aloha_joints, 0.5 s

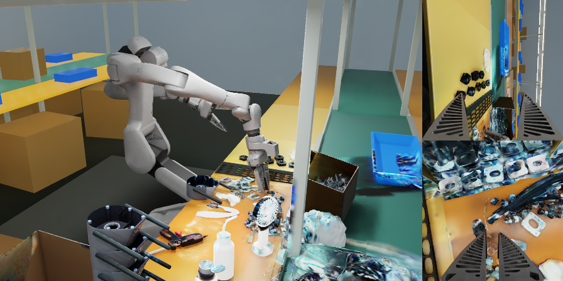R joints 9 -21 -122 -64 165 -24 -52, 644 -132 27, 25 -7 -97, -26 -96 0, 25. L joints 153 -18 -14 -163 -97 21 25, 362 263 192, 93 1 -38, 38 -1 93, 119. Camera 955 -1670 813, -32 88 -34, 94 34 0
[2.664, -0.319, -0.244, -2.839, -1.693, 0.372, 0.445, 0.99, 0.151, -0.363, -2.125, -1.118, 2.886, -0.417, -0.910, 0.21]

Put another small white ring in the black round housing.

[2.664, -0.319, -0.244, -2.839, -1.693, 0.372, 0.445, 0.99, 0.133, -0.341, -2.124, -1.087, 2.881, -0.417, -0.909, 0.09]
